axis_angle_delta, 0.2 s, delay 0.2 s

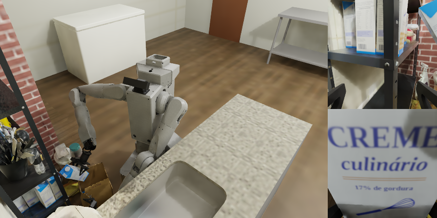R 464 -369 52, 73 -15 -66, -19 -98 2, 70. L 638 -197 -8, 14 -97 21, -99 -15 -1, 89. Base. Camera 1119 634 1402, -72 -33 -61, -42 91 0

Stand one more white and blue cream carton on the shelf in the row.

right position: 3.0 0.0 2.0; rotation: -0.20 -0.98 -0.01 14.1; gripper: 4.0
left position: 0.0 0.0 0.0; gripper: 8.9
base: 0.0 0.0 0.0
